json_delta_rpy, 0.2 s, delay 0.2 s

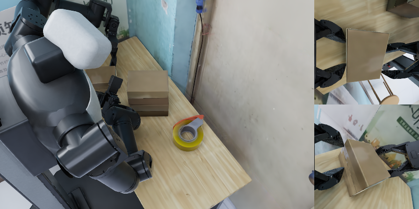R 187 314 49, 3 86 -51, 71 -37 -59, 59. L 279 409 53, -47 -22 -85, -83 43 35, 59. Camera -31 -591 1217, 30 48 -82, 84 -54 0

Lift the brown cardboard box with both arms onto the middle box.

{"right": {"position": {"x": 0.4, "y": 0.9, "z": 1.1}, "rotation": {"roll": 0.0, "pitch": 0.1, "yaw": 0.0}, "grip": 0.65}, "left": {"position": {"x": 0.6, "y": 0.3, "z": 0.9}, "grip": 0.65}}
